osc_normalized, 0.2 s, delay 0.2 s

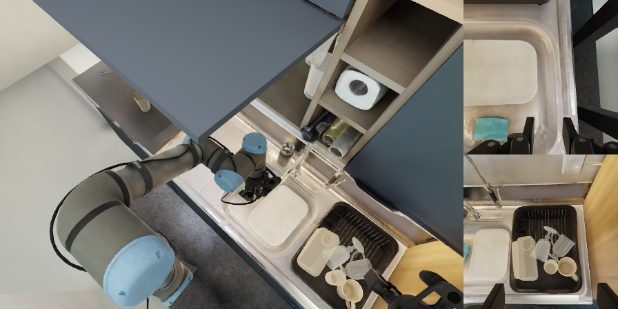R 375 -315 612, 46 2 -89, 0 -100 -1, 88. L 416 104 289, -16 -23 -96, -99 6 15, 31. Camera 133 -41 1290, 32 30 -90, 68 -73 0

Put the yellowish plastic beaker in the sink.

[0.000, 0.000, 0.000, 0.000, 0.000, 0.000, -1.00, 0.126, -0.620, -0.159, -0.029, -0.071, -0.232, 0.28]
